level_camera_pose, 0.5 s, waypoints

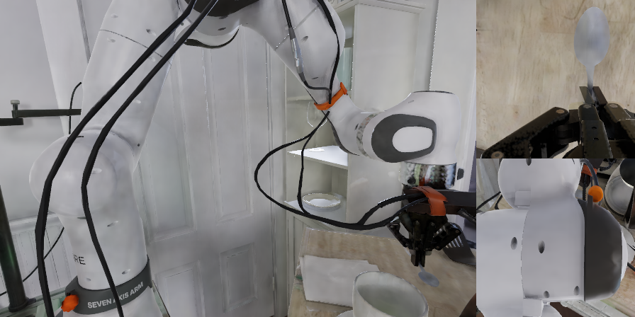R 370 334 450, 1 100 -3, -95 2 30, 6. Camera 390, -1 21 98, 100 4 0
R593584362501600497405502530006

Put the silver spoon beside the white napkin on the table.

R598592363500600499403500526020
